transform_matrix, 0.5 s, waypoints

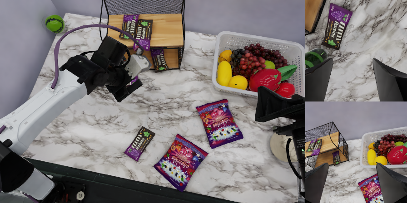R 331 -267 394, 99 12 -8, 9 -95 -30, 86. L 396 139 135, 38 -24 -89, -71 -69 -12, 72. Camera 134 -29 779, 32 7 -94, 18 -98 -1
right matrix: 0.107 0.088 0.990 0.331 -0.286 -0.951 0.115 -0.267 0.952 -0.296 -0.077 0.394; gripper: 0.086
left matrix: 0.586 -0.714 0.383 0.396 -0.684 -0.689 -0.239 0.139 0.435 -0.122 -0.892 0.135; gripper: 0.072

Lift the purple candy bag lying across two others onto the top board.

right matrix: 0.106 0.088 0.990 0.331 -0.286 -0.951 0.115 -0.267 0.952 -0.296 -0.076 0.395
left matrix: 0.350 -0.931 0.100 0.401 -0.898 -0.364 -0.247 0.171 0.267 -0.003 -0.964 0.085
